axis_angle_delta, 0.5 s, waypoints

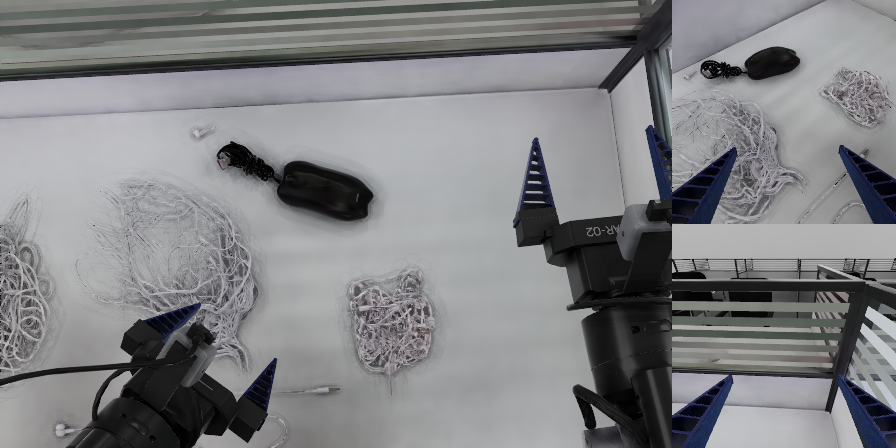R 393 -232 286, 99 5 -12, 6 -100 0, 103. L 247 126 91, 61 -51 -61, -63 -78 2, 103. Camera 191 15 1023, 19 -1 -98, -6 -100 0

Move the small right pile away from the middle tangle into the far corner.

right position: 0.7 -0.5 2.8; rotation: 0.11 -0.95 -0.30 4.6
left position: 0.2 -5.8 -1.1; rotation: 0.06 0.03 -1.00 19.6
